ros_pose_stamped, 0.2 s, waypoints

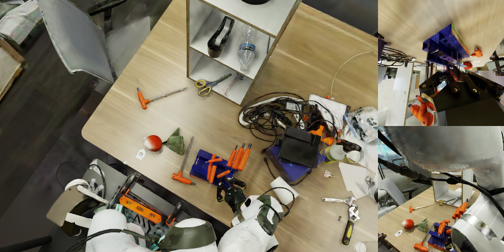R 412 -189 111, 42 71 -56, -87 50 0, 13. Camera 251 -115 1345, 22 13 -97, 54 -84 1
pose: {position: {x: 0.4120, y: -0.1891, z: 0.1106}, orientation: {x: -0.442, y: 0.766, z: 0.233, w: 0.405}}
gripper: {position: 0.0126}

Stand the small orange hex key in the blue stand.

pose: {position: {x: 0.4093, y: -0.1905, z: 0.1085}, orientation: {x: -0.453, y: 0.748, z: 0.250, w: 0.416}}
gripper: {position: 0.0004}
